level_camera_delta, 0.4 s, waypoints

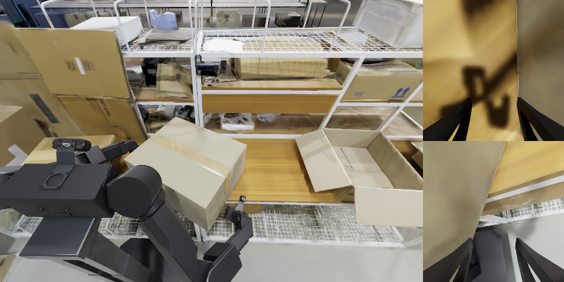R 97 979 426, -25 75 61, 89 42 -16, 53. L -442 979 754, 43 88 -20, 69 -46 -56, 56. Camera 1014, -1 71 70, 100 1 0

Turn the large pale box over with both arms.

R483500510500500500501 L518498490500501500501
